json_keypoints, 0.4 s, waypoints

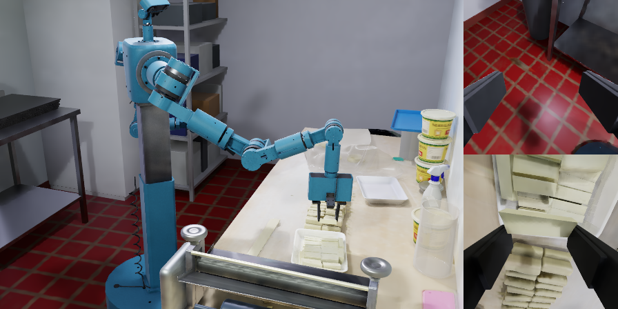R 433 -782 99, 0 0 -100, -91 41 0, 52. L 519 420 -71, 72 1 -69, 0 -100 -1, 72. Base. Head -46 49. Camera -395 -2076 876, 33 88 -34, 94 -35 0
{"right": {"points": [432.9, -782.1, 219.3, 465.7, -796.8, 99.2, 399.7, -767.1, 99.4]}, "left": {"points": [432.2, 418.9, 12.1, 518.4, 373.8, -72.0, 518.7, 465.8, -70.6]}, "base": [0.0, 0.0, 0.000], "head": [-0.800, 0.850]}

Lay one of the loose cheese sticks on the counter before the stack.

{"right": {"points": [443.0, -630.8, 222.0, 476.5, -639.6, 101.9, 409.1, -621.5, 102.0]}, "left": {"points": [432.3, 418.9, 12.1, 518.3, 373.8, -72.1, 518.6, 465.8, -70.7]}, "base": [0.0, 0.0, -0.001], "head": [-0.798, 0.849]}
